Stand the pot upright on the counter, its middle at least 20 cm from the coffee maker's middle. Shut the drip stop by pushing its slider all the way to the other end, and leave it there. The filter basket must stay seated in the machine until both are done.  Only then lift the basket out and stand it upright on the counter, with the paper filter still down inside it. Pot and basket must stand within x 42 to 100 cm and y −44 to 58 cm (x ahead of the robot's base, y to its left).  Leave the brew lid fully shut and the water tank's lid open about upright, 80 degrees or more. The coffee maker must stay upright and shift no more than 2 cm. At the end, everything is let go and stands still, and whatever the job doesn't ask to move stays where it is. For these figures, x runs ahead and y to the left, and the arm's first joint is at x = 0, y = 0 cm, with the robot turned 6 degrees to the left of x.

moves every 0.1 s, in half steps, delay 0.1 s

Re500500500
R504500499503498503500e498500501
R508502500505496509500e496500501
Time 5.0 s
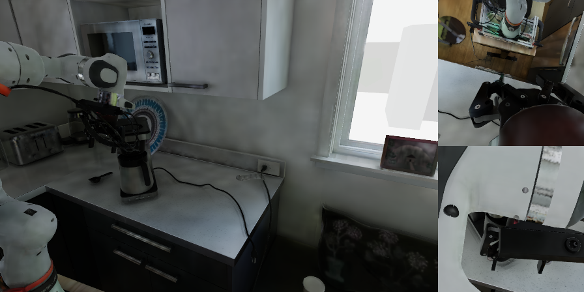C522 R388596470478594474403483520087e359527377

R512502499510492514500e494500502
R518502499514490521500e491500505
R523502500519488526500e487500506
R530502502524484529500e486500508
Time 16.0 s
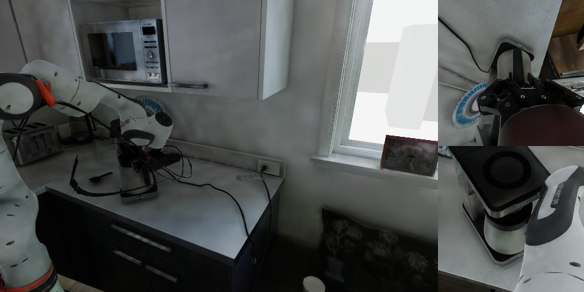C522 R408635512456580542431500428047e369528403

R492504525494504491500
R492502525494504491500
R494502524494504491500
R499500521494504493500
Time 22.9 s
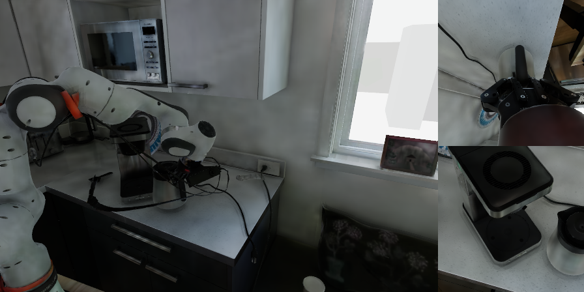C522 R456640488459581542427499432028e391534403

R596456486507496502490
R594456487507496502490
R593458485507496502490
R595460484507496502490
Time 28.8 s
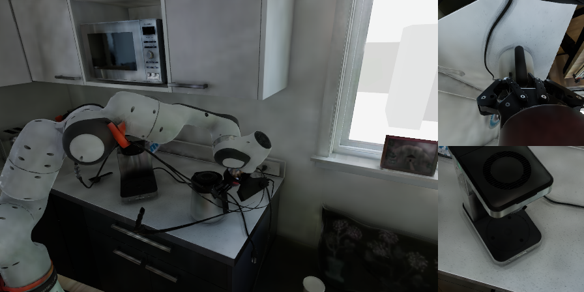C522 R498641472460582541428500430047e417551402

R519370486
R488376509502500501482
R460392528505500505482
R433432543508500508485
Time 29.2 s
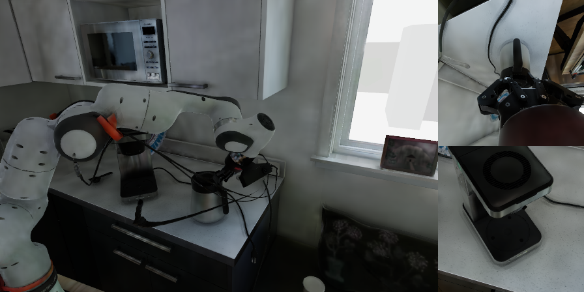C522 R497624471460582542428501431034e414548401

R416464550509502512495
R406490551509502512500
R427502537509502510500
R429502536508504508500
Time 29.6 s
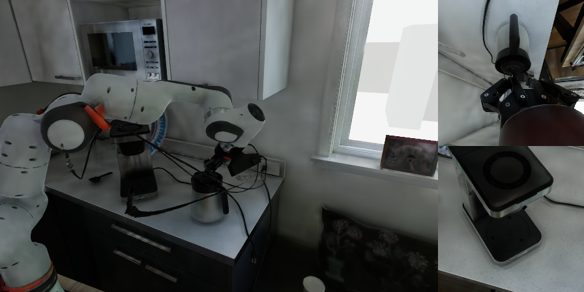C522 R485619477455577545428499430029e408543401

R428498538510504506500
R419496545512504507500
R436496538509504504500
R434496539511504503500
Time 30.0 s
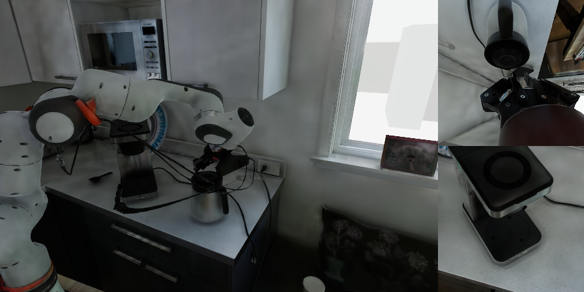C522 R473619483451572549428498431029e401538401

R430496540511504503500
R421494544514504505500
R437496536511502501500
R435496536511502501500
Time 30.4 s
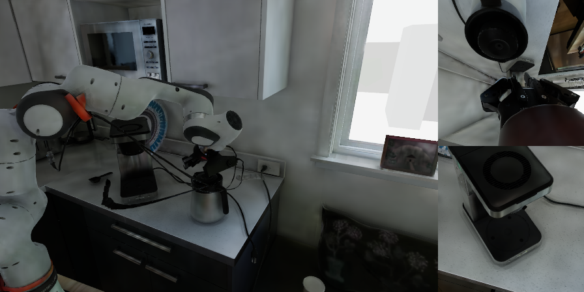C522 R463618487449568552427497432029e396535401

R432494539513502501500
R423492546515502502500
R440494537513502501500
R438494538513502501500
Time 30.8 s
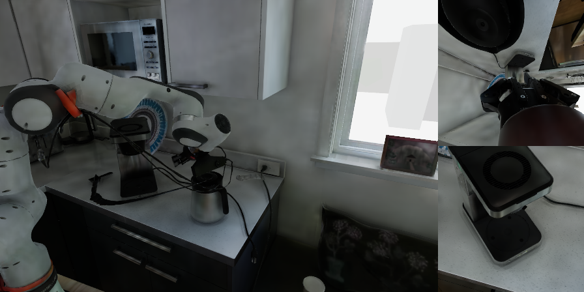C522 R452618493447564555426497433029e390533400

R434492539513502501500
R423492546515502502500
R440494537513502501500
R438494538513502501500
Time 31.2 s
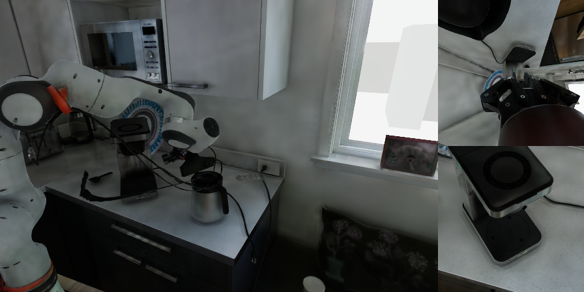C522 R441617498445559559425497433029e384531400

R434492541513502501500
R426490547515502502500
R440490539513502501500
R438490540513502501500
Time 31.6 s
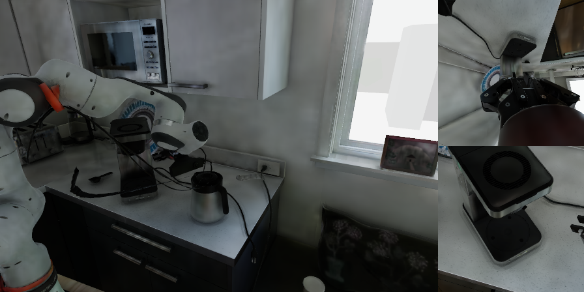C522 R429617503443554562425496434029e378529400

R434488541515504500500
R429488544515504502500
R442490539512502499500
R447490535510502499500
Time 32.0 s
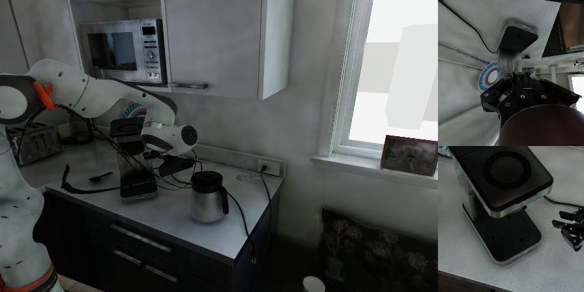C522 R420616507442549565424496435029e374528400

R457488532510502499500
R463488531510502499500
R469490529510502497500
R474490528510502497500
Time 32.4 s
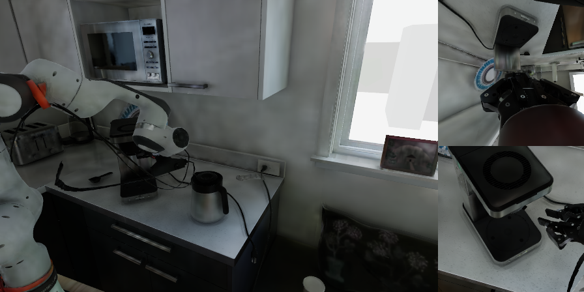C522 R413616510441546566424496435029e370528400

R478490527509500495500
R482490524509500495500
R485490523509500495500
R485488523507500496500
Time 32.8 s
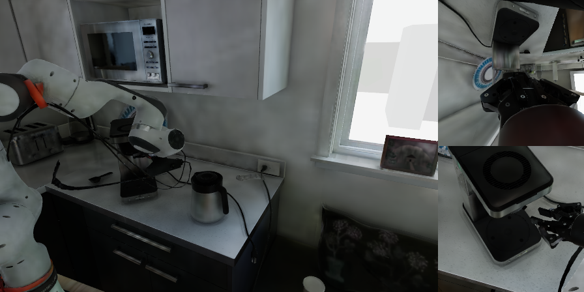C522 R409616512441544567424496435029e368528399

R486488525507502496500
R490488524507502496500
R495488520507500496500
R498490517507500494500
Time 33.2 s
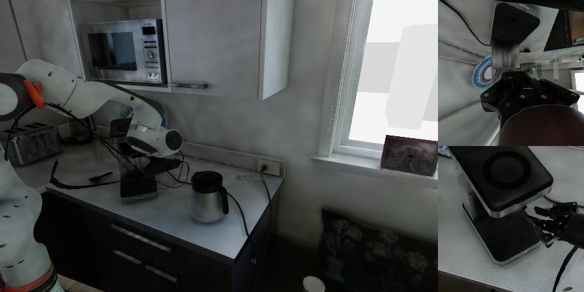C522 R408615513441544568423496436029e368528399

R502490516507500494500
R502490516507500494500
R502488516505500495500
R502490514
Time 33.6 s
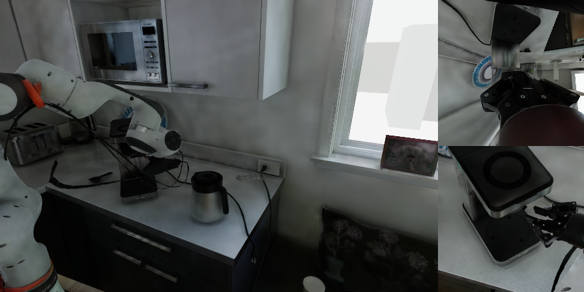C522 R408615513442543569423498436029e367528399

R501492512
R503494510
R504496507
R505498503
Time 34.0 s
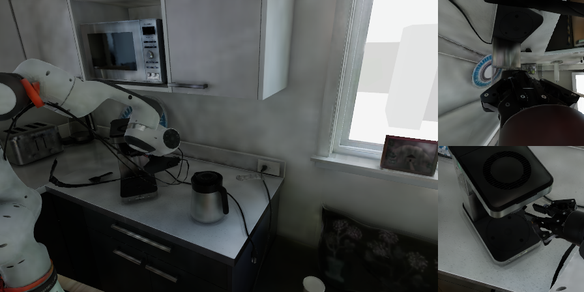C522 R407614514442544569423500436029e367527399

R505500503
hold
hold
hold
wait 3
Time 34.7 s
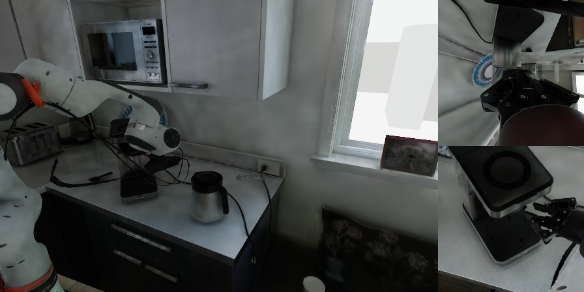C522 R408614515442544569423500436029e367528399

hold
hold
hold
hold
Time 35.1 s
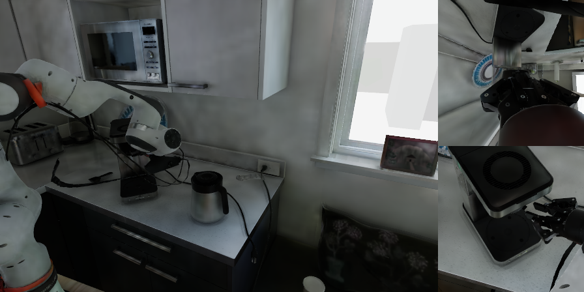C522 R408614515442543569423500436029e368528400

hold
R496510501
R493518506
R490524509
R487526512
R485524514
R485522514
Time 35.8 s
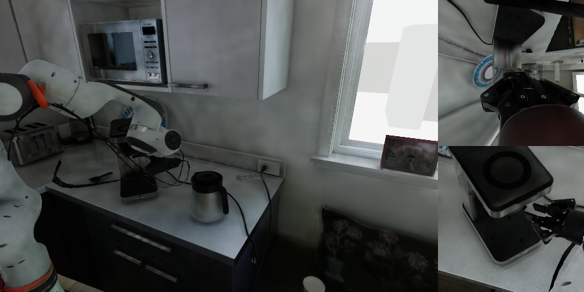C522 R407617516442544569423499436029e369528400

R487516514
R485512514
R484508517
R485504514
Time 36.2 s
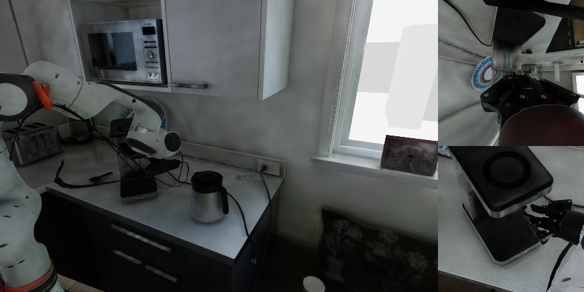C522 R406619517442544568424499436029e370528401

R489502511
R492502508
R494502508
R493502506
